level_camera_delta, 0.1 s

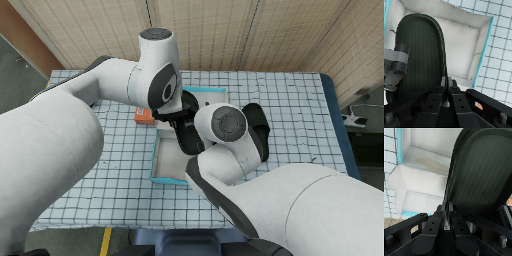R 24 661 297, -13 89 43, -97 -3 -24, 3. L -67 654 285, 4 98 -21, -98 0 -18, 3. Camera 861, -1 93 38, 100 1 0

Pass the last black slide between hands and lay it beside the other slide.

R500500500500500500497 L500500500500500500499
